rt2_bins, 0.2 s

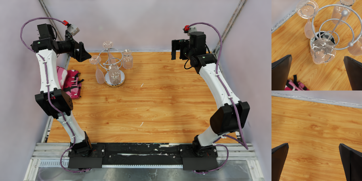R 463 -217 299, 87 14 -47, 15 -99 0, 93. L 456 306 324, 59 -68 -44, -73 -68 6, 93. Camera -177 13 968, 51 2 -86, 0 -100 -2

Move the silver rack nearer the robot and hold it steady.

0 128 128 128 128 128 128 2 130 130 125 118 117 114 0
